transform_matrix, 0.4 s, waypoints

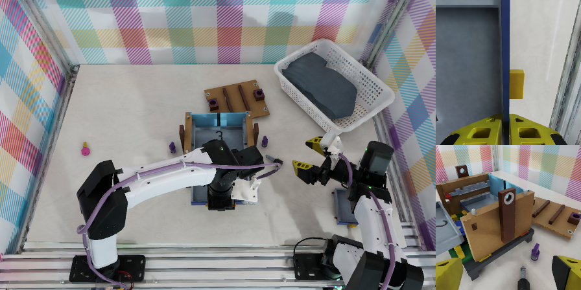R 259 -228 190, 59 78 -21, 80 -60 0, 68. L 155 -6 116, 0 0 -100, -100 -1 0, 5. Camera -159 -6 967, 50 1 -87, -1 -100 -1
right matrix: 0.123 0.800 0.587 0.259 0.170 -0.600 0.782 -0.228 0.978 0.004 -0.210 0.190; gripper: 0.068
left matrix: 0.008 -1.000 0.003 0.155 -1.000 -0.008 -0.003 -0.006 0.003 -0.003 -1.000 0.116; gripper: 0.005

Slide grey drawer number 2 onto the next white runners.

right matrix: 0.123 0.803 0.584 0.260 0.176 -0.596 0.783 -0.227 0.977 0.007 -0.214 0.190; gripper: 0.069
left matrix: 0.014 -1.000 -0.004 0.167 -1.000 -0.014 0.002 -0.005 -0.002 0.004 -1.000 0.118; gripper: 0.000
